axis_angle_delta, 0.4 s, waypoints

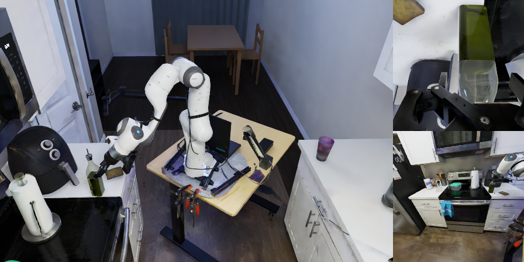R 485 -259 155, 34 -57 -74, 86 51 0, 88. Camera 1107 802 1160, -67 -48 -56, -58 81 0

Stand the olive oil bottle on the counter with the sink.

position: 0.9 -1.2 -0.8; rotation: 0.97 0.00 -0.23 0.3; gripper: 8.8
